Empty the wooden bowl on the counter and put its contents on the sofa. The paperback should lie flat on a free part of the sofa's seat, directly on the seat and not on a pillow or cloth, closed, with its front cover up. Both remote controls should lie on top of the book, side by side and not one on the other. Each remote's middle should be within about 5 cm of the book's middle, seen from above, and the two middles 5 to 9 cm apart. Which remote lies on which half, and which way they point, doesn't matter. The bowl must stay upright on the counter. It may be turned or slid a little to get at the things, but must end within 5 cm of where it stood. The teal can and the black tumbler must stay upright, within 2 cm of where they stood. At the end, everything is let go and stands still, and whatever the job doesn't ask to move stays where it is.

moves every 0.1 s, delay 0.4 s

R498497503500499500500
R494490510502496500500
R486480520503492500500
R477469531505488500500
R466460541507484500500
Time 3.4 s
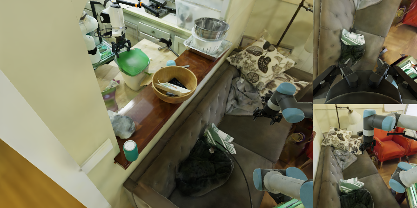C551 R664750417501600500594499465085

R455453548509481500500
R443448552510478500500
R430446554510476500500
R418445552511474500500
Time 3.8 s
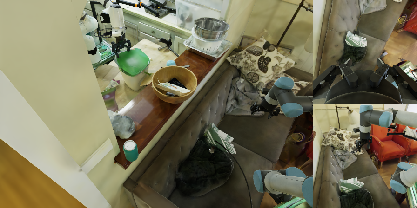C551 R659742425501600505597501474085

R406447548512473500500
R396450541513472501500
R387454532513472501500
R383459520512472502500
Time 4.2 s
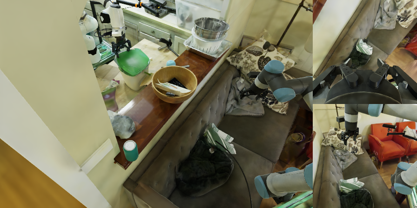C551 R638723444497598518600503502085

R382464509511473502500
R385470498511475503500
R390475489510477503500
R400481482509479503500
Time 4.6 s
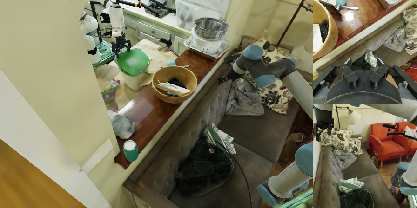C551 R600704458487594531593501536085

R413486479508482502500
R429491478507485502500
R447495480505489501500
R467498487503493501500
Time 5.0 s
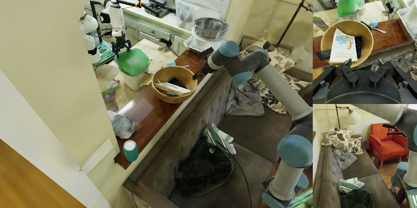C551 R560692457473588538578497562085

R485501494501497500500
R496502498
R498503499
R498503499
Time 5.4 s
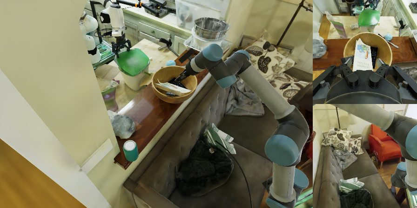C551 R536688450464584540566493575085

R499503500
R500502500
hold
hold
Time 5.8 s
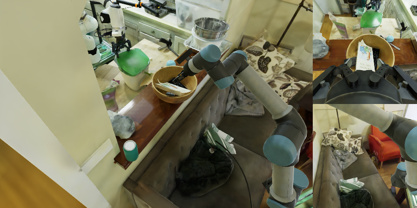C551 R534688449463584540565493575085

hold
R497506502
R493510505
R491514507499500499500
R490513507
R491512507
R494508504
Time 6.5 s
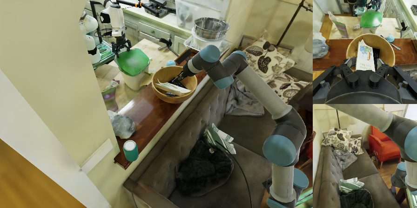C551 R533689450463584540565493576085

R494507504
R493509505499500499500
R491511507
R491511507
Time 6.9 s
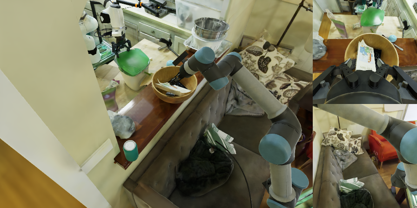C551 R530693452464585539565493576085

R491511506
R493508504
R493508505500500500500
R493509505499500499500
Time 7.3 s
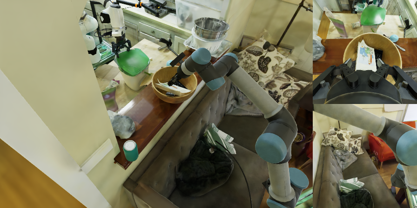C551 R527697454465586538565493576085

R491512507
R491512506
R491512506
R492513505500500500500
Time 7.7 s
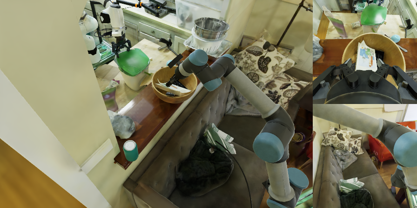C551 R525701456465586538565493576085

R494514505499500499500
R495514505
R494515505
R495511504
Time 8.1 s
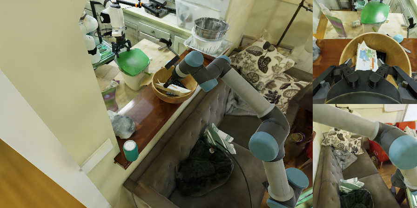C551 R522705458466587537565493576085

R497512503
R498513503
R499517503499500499500
R499513503
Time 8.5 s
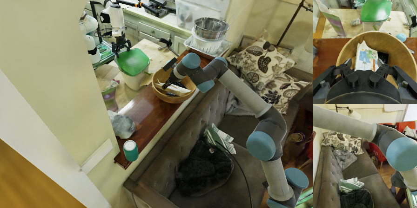C551 R520710460467587536565493576085

R500511502
R500509502
R501507502
R501503501
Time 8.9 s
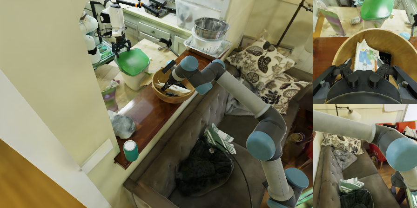C551 R519715460467588536564493576085

R503495504504499498500
R504487507508497495500
R505483510510496492500
R504485509510496491500
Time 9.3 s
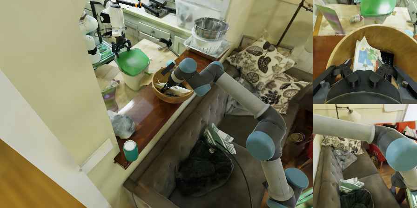C551 R519720461468588535564493576085

R503488507510497492485
R502489506510497492485
R501489506510497492474
R501489507510496491488
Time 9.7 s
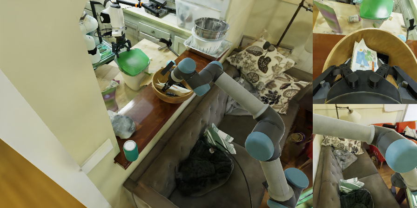C551 R520716463473587542561482577085

R501490506510496491477
R501490506510497491487
R501491506510497491476
R502491506510497492488
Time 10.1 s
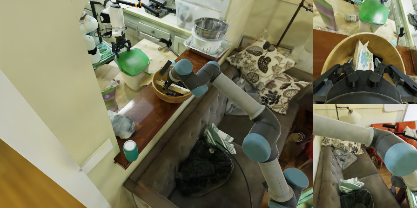C551 R520712465479584551555467577064

R502495504506497495460
R501497502503499498464
R501498500500500500467
R501497501501500500480
